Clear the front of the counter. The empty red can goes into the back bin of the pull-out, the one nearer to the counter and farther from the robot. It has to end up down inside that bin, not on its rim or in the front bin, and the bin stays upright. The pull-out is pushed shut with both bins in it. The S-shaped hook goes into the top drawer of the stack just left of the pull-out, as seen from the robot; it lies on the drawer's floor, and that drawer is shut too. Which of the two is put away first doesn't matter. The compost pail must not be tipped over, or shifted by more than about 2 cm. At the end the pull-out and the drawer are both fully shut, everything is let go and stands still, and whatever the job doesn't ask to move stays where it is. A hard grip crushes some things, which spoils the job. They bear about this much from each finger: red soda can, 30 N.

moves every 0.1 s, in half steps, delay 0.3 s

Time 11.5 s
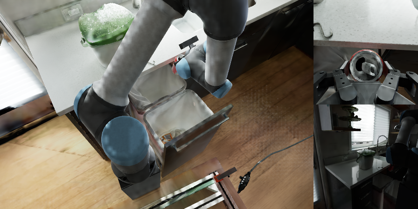C560 R532705438468580551583498556063

R427542456521498531500
R456522471513500519500
R478512485508500510500
R490506491
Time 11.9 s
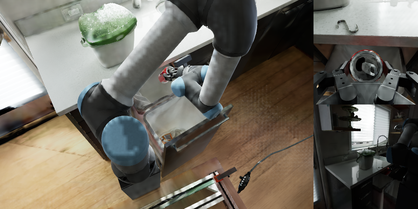C560 R517718429448564557578508562063

R496504495
R499502496
R499502496
hold
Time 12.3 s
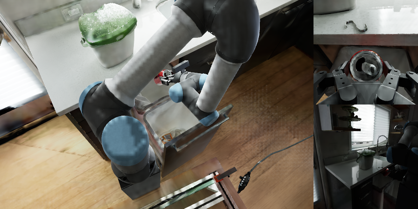C560 R512721426444556560577510563063

hold
hold
hold
hold
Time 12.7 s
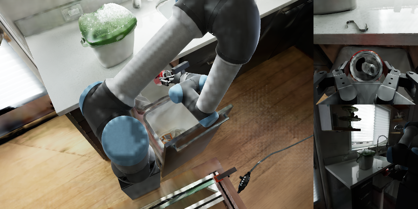C560 R512721426443556561577510563063

R501506504497500499500
R504526511493498498500
R507558525486496496500
R508598542479494495500
R507638557469490492500
R506674572462490490500
R502704584457488486500
R495726593453488481500
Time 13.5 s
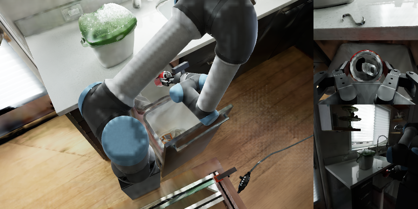C560 R512727428443559557576512563063

R486742598450490478500
R485688577462492482500
R477692578462494477500
R468694577463496475500
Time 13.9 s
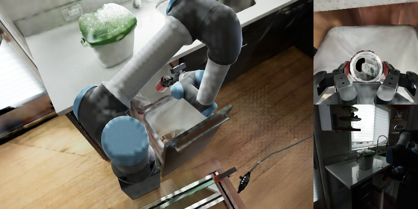C560 R513750437445571543574519564063

R458704579462496471500
R452708579463498468500
R445698573467498467500
R444680562472500468500
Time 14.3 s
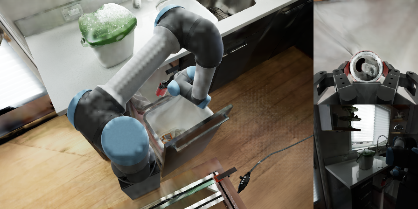C560 R511775447451582529574523563063

R446654551477500470500
R453622540482502474500
R463588528487502481500
R474556518492500488500
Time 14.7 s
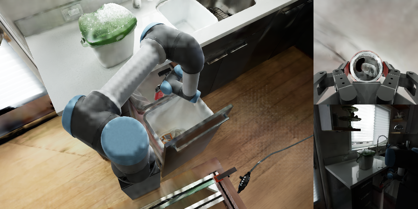C560 R506796455460590517577522560063

R482532510495500493500
R489516506
R493508505
R495504504
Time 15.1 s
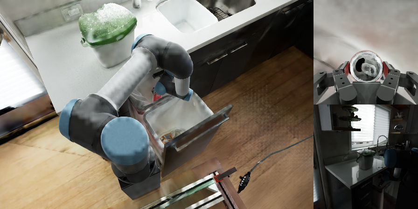C560 R501810459470595511579519558063

R497502503
hold
hold
hold
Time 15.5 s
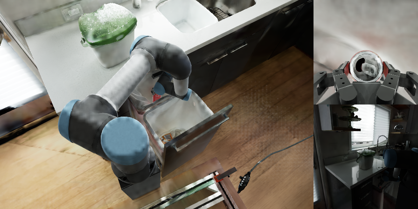C560 R500812460471595510579518558063

hold
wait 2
R499500498500500500515
R499500498500500500515
R499500498500500500515
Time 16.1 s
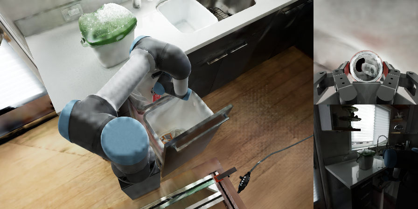C560 R500812460471595510579518558063

R500500500500500500515
hold
hold
hold
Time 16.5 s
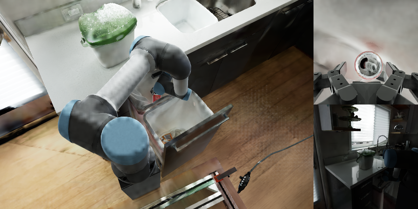C560 R500812460471595509579518558076

hold
hold
hold
R503492497
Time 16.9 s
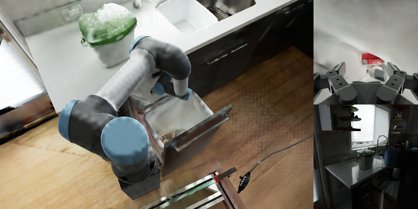C560 R500812460471595509579518558078

R509472488501498508500
R519438476502496518500
R529394462507494531500
R538346446512494545500
R544298431520494557500
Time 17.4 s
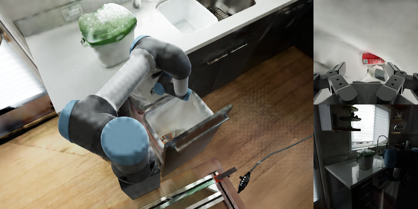C560 R500812459470595509579519559078

R543254417531498563500
R533298433526500550500
R531270425535506551500
R528248418541512551500
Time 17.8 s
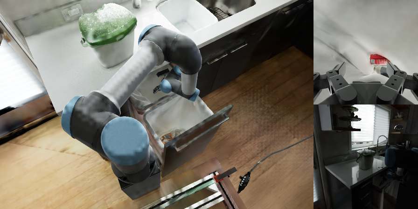C560 R503799454457590511574528561078

R521294435536510540500
R521266427543516542500
R519250423548522540500
R515298440541520532500
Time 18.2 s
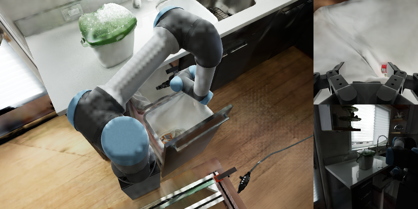C560 R507769443436573523566537565078

R513286436545526531500
R511288437545530526500
R511290437547532524500
R510310444543532519500
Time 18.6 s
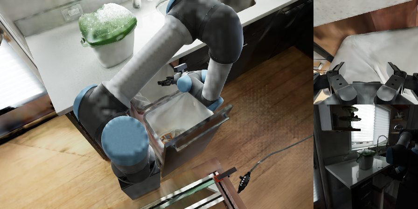C560 R509742435427556539564537567078

R508352457534526513500
R507402472522518509500
R505442483514512504500
R506468492507506502500
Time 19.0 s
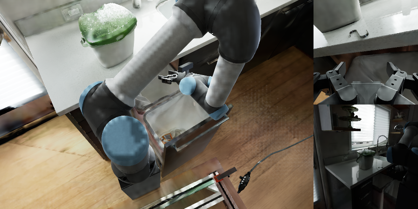C560 R510718427428539557569532565078

R505482496
R504490499
R504492499
R504494501
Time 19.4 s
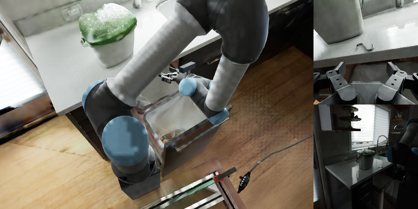C560 R510710425430533564572529563078

R503496501
hold
hold
hold
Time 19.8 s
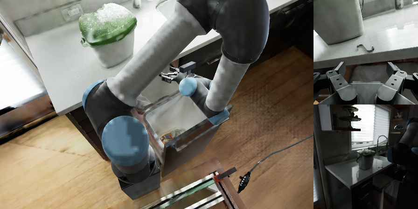C560 R510708424431533564572529563078

hold
R510504492499500496500
R540510469498502488500
R584520432495504474500
R631532385492506458500
R674540332486508443500
R646534355487506452500
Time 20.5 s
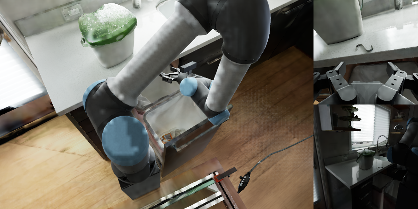C560 R512709423432534564573528563078

R663538315481506445500
R670540274471508442500
R634532310475506454500
R639532270468506452500
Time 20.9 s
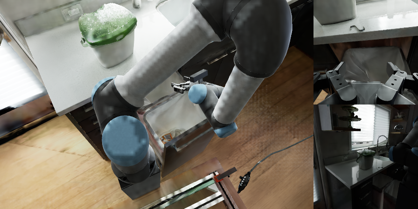C560 R529713408442549565579515560078

R631530241462506452500
R599522289468504465500
R590520269462504465500
R573514268462504471500
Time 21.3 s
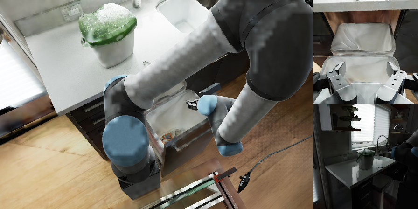C560 R548717383456567560583504556078

R557510278463504475500
R541506318468504482500
R523502373478502487500
R511502424487502492500
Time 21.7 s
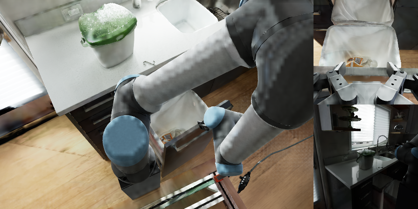C560 R560719356468581549584500554078

R505500460492500496500
R502500480
R501500491
R501500496
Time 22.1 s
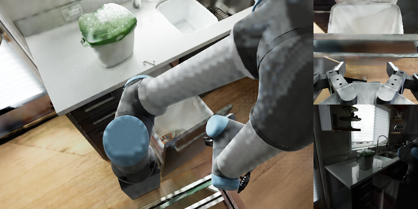C560 R563720339474587541585500553078

hold
hold
hold
hold
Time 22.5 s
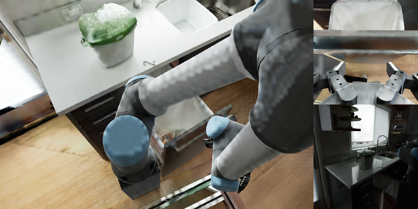C560 R564720336475588540585500553078

R499512503500500500460
R498524505500500500460
R496536508500500500460
R495544510
R494548513500500500460
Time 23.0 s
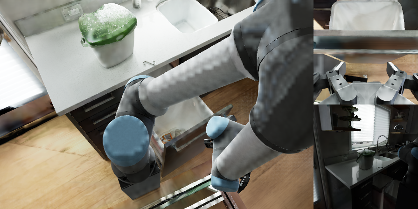C560 R564720336475588540585500553078

R492550513500500500460
R492550513500500500461
R492546513500500500462
R492544513500500500473
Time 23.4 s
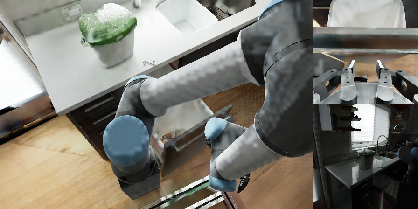C560 R563724337475588539585500553038

R491546516500500500486
R491546516
R490548519
R490548519
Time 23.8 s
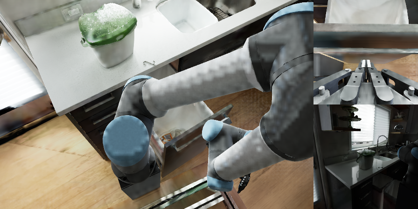C560 R563730338475589539585500553001

R491538516
R489530517
R487524517
R488516519
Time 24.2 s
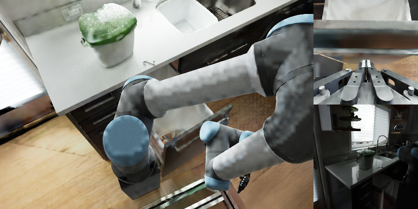C560 R562735340475589539585500553001

R486512520
R487508522
R487504522
R482504526
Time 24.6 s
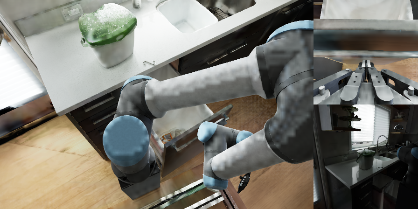C560 R561738341475589539585500553001

R479504531
R473502537
R470502542
R467502546
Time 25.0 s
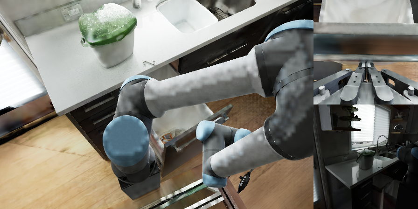C560 R560738344476589539585500553001

R465502546
R466502548
R466502548
R466502548
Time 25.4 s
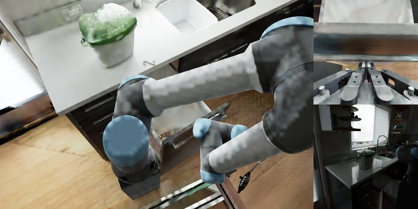C560 R557738348476589539585500553001

R466502548
R470502540
R470502540
R470502540
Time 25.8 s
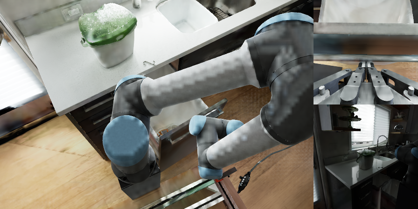C560 R554738353476589539585500553001

R469502543
R467502546
R467502546
R465502546
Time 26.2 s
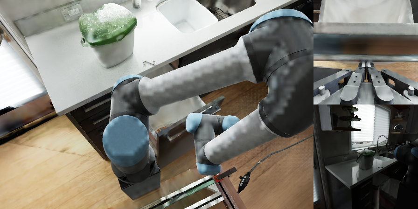C560 R551738357476589539585500553001

R465502546
R465502546
R470502540
R472502540
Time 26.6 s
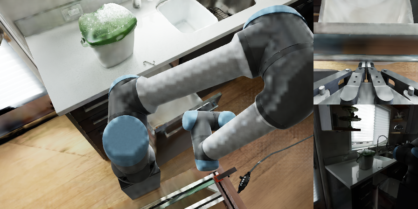C560 R548738362476589539585500553001

R470502540
R468502541
R467502544
R467502546
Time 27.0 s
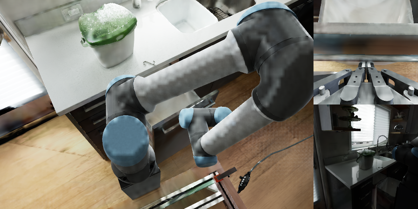C560 R546738366476589539585500553001

R465502546
R465502546
R465502546
R471502538
